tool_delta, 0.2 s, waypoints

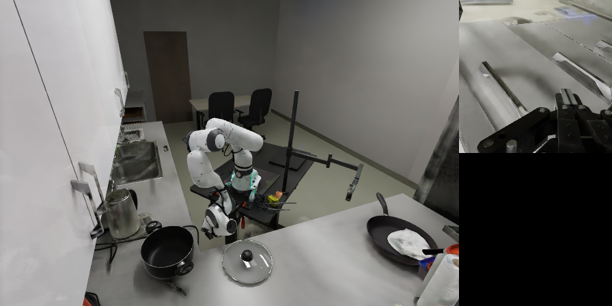R -168 1061 1051, -53 63 57, 32 77 -55, 0. Camera 967, 0 45 89, 100 0 0

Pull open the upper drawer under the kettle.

R506489502503499499499
